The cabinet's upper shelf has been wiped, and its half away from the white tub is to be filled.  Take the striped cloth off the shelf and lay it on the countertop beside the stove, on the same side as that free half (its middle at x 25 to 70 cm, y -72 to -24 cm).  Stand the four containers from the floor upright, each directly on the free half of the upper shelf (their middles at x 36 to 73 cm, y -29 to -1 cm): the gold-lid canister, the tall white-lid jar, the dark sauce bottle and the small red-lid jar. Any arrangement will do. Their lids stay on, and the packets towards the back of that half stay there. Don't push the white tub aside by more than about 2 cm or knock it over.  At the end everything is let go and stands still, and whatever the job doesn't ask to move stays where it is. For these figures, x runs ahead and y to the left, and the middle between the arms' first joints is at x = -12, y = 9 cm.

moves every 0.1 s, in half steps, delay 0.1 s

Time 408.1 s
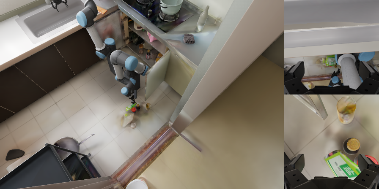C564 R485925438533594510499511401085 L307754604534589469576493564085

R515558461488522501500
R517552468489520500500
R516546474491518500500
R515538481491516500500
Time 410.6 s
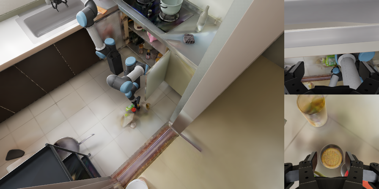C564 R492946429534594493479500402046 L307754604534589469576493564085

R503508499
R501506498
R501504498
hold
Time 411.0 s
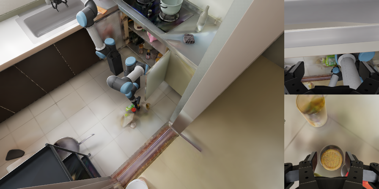C564 R492947429534594493479500402046 L307754604534589469576493564085

hold
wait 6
R500500500500500500460
R500500500500500500460
R500500500500500500460
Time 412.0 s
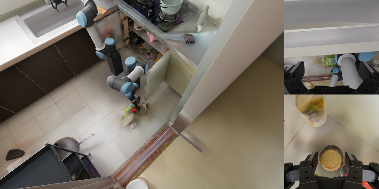C564 R492947429534594493479500402031 L307754604534589469576493564085

R499496502500500500469
R500498500500500500469
R500498500500500500469
hold
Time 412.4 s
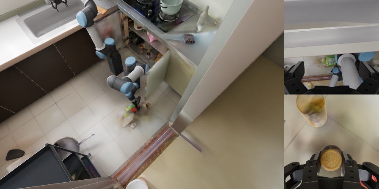C564 R492946429534594493479500402031 L307754604534589469576493564085

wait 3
R500488500
R500476500
R500478500
R500490500
hold
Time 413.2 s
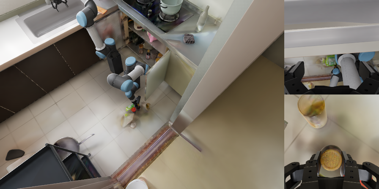C564 R492943429534594493479500402031 L307754604534589469576493564085

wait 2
R502494501500496500490
R506478496498486499490
R512456492496474498490
R519436491494464495490
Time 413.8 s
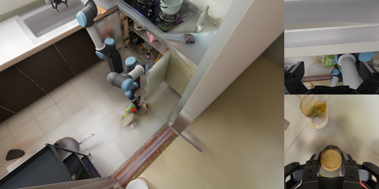C564 R493940428535594495486499401031 L307754604534589469576493564085

R527422494492456494490
R531414499492452494490
R535412505492452494490
R533420510493458492490
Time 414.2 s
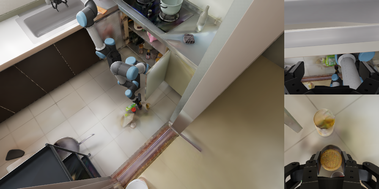C564 R498925428539592501515495401031 L307754604534589469576493564085

R527436512493466492490
R517458510495478496490
R509482504496490498490
R504496502
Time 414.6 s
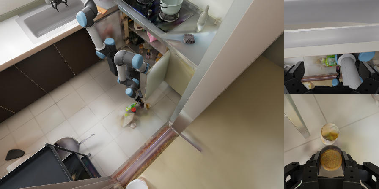C564 R502916430542591504530491405031 L307754604534589469576493564085

hold
hold
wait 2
R476492485498500504490
R413468450491500511490
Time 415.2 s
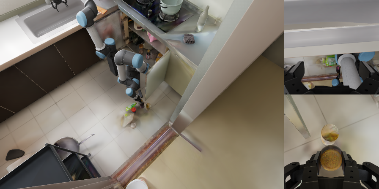C564 R502916429541591504530490405031 L307754604534589469576493564085

R334434419484500521490
R279404417482498529490
R282396440486498531490
R338418469492500523490
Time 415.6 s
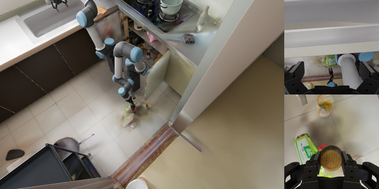C564 R468902416527596496533487407031 L307754604534589469576493564085

R422458489495500511490
R477488497
hold
hold
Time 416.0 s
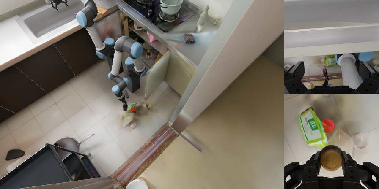C564 R458896415522597494534486407031 L307754604534589469576493564085

hold
R489508500502498501490
R466536502505492502490
R434576510510482502490
R407614522515474500490
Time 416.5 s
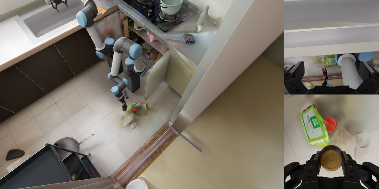C564 R453902416521598498539489408031 L307754604534589469576493564085

R395642539519468497490
R399658555520466496490
R411660567518464493490
R431648572516468489490
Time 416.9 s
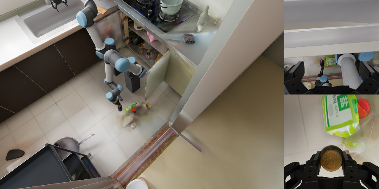C564 R435930425523596514557498418031 L307754604534589469576493564085

R452622564514474489490
R473580545508484493490
R488536521503492497490
R497508507
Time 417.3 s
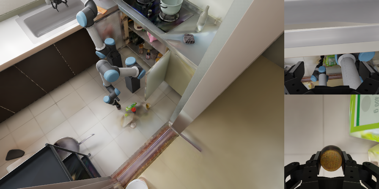C564 R429946433525594522567500426031 L307754604534589469576493564085

hold
hold
hold
R500500500500500500540
R500500500500500500540
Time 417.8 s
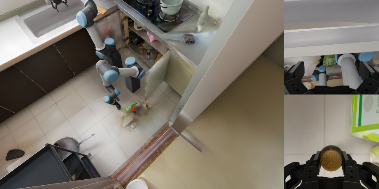C564 R428946433525594523567500426031 L307754604534589469576493564085

R500500500500500500540
R500500500500500500532
R500500500500500500520
R500500500500500500508
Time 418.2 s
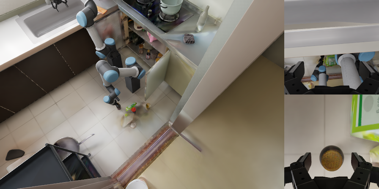C564 R428946433525594523567500426072 L307754604534589469576493564085

hold
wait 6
R500512500511500490500
R502524501521500479500
R502524501518500480500
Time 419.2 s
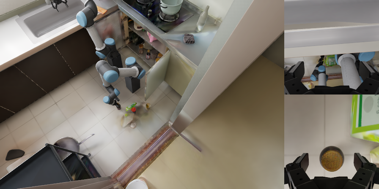C564 R428948433531591528567500426072 L307754604534589469576493564085

R503520503519500478500
R501520503522500475500
R502526501529500469500
R504526502529500469500
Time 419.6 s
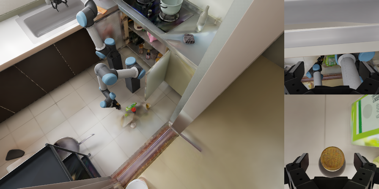C564 R428952434545580540567500426072 L307754604534589469576493564085

R504526502529500469500
R504526502527500468500
R504526502527500468500
R505524502527500468500
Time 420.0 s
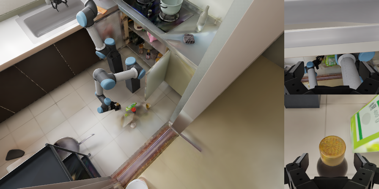C564 R429956434559562552567500426072 L307754604534589469576493564085

R504516502520500480500
R504516502517498481500
R504516502517498481500
R504518502518500480500
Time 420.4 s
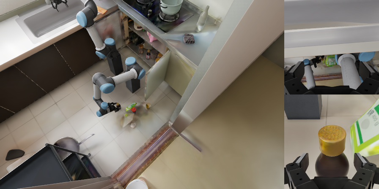C564 R429959434566546560567500426072 L307754604534589469576493564085

R503514503517500481500
R504514502517500481500
R504514502517500481500
R504512502513500486500
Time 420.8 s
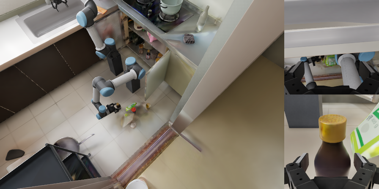C564 R429962434571531564567500426072 L307754604534589469576493564085

R502510501512500488500
R502510501512500488500
R504510502513500486500
R504510502510500487500
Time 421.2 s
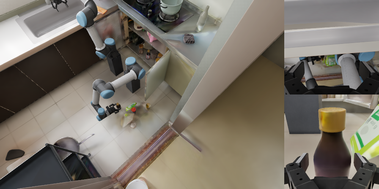C564 R429963434573521565567500426072 L307754604534589469576493564085

R504510502509500489500
R502508501508500493500
R504502502515500485500
R504498502522500475500
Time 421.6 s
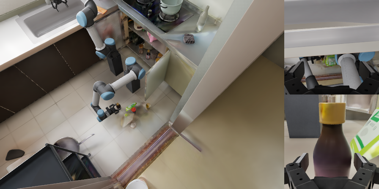C564 R429965435574512566567500426072 L307754604534589469576493564085

R504500502518500480500
R502502501509500491500
hold
hold
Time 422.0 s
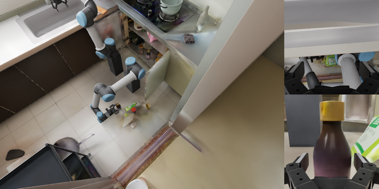C564 R429965435574500567567500426072 L307754604534589469576493564085

hold
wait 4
R502500501500500500492
R502500501500500500492
R500500500500500500493
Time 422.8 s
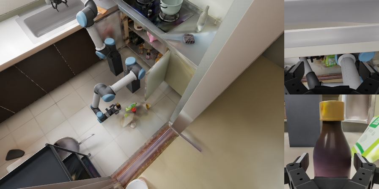C564 R430965435574500567567500426064 L307754604534589469576493564085

hold
hold
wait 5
R500500500500500500460
R500500500500500500460
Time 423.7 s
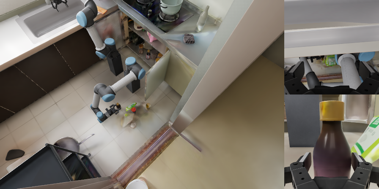C564 R430965435574500567567500426062 L307754604534589469576493564085

R500500500500500500460
R500500500500500500460
R500500500500500500460
R500500500500500500460
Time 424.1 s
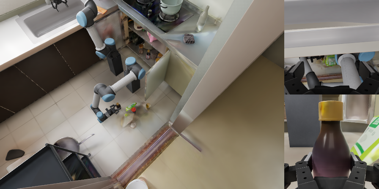C564 R430965435574500567567500426053 L307754604534589469576493564085

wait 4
R500488500
R502476501
R500478500
R498490499
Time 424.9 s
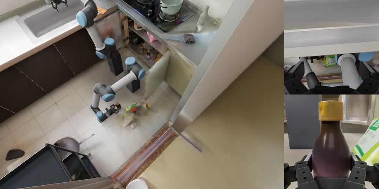C564 R430962435574500567567500426053 L307754604534589469576493564085

R496498498
R498498499
R498498499
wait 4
R497486497500498500490
R498452490500492500490
R500402480501482498490
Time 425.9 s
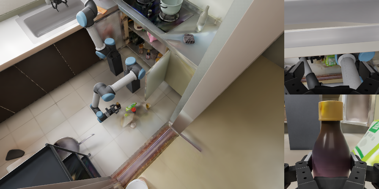C564 R430959434573500568568500427053 L307754604534589469576493564085

R505352474503474497490
R513312471503468497490
R526282476503462497490
R540262485503458497490
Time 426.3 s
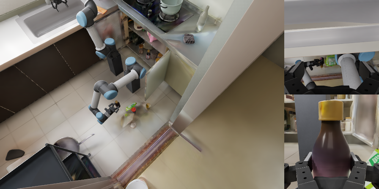C564 R432928429559498581581500441053 L307754604534589469576493564085

R552254497503456497490
R559254511503456497490
R566266525503456497490
R566286538505458498490
